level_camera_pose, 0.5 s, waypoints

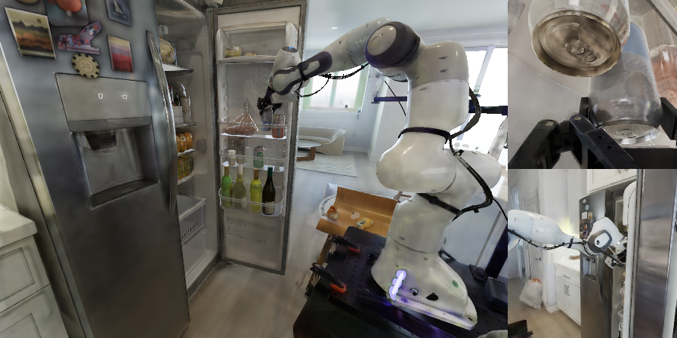R 71 47 1167, -20 78 59, -91 7 -40, 67. Camera 1254, 1 30 95, 100 -2 0
R518512542480578559409507460067

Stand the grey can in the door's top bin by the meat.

R516517542477581553409501459026
